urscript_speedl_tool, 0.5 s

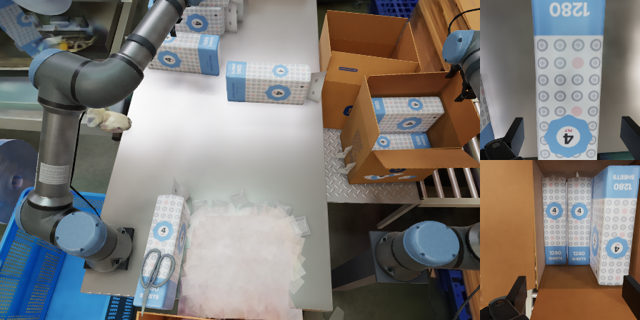R 670 827 657, 0 100 -1, -3 1 100, 88. L -252 892 1012, 0 100 0, -13 0 -99, 88. Camera 1415, -1 90 44, 100 1 0

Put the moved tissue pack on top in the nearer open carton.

speedl(in_tool([0.266, 0.247, -0.002, -0.01, 0.00, 0.05]), a=5) # right
rq_move(0) # right
speedl(in_tool([0.000, 0.000, 0.000, 0.00, 0.00, 0.00]), a=5) # left
rq_move(0) # left
